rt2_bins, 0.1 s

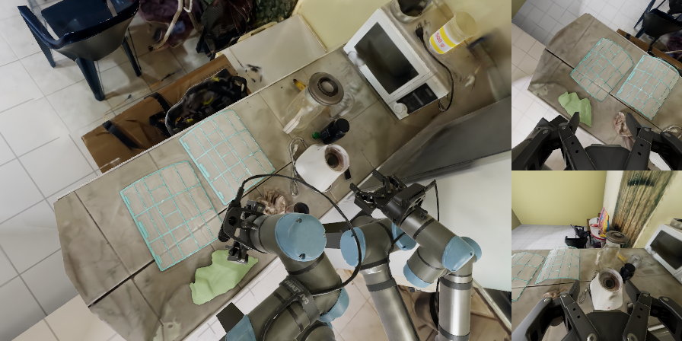R 261 -224 315, 80 -17 -58, -13 -99 11, 88. L 368 186 296, 17 9 -98, 57 -82 2, 88. Camera 437 327 1018, 4 -37 -93, -57 -77 28

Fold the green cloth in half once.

0 128 128 128 128 128 128 0 124 124 116 132 133 141 0
